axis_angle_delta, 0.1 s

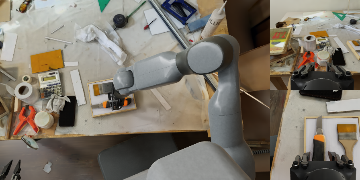R 417 32 46, 4 23 -97, 98 -19 -1, 52. L 295 455 237, 76 -30 -57, -37 -93 0, 30. Camera 127 41 1193, 26 -11 -96, -38 -93 0

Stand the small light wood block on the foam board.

right position: -0.2 -0.5 3.1; rotation: 0.68 -0.73 0.03 0.7; gripper: 8.9
left position: 0.0 0.0 0.0; rotation: 0.03 0.93 0.36 0.1; gripper: 3.0
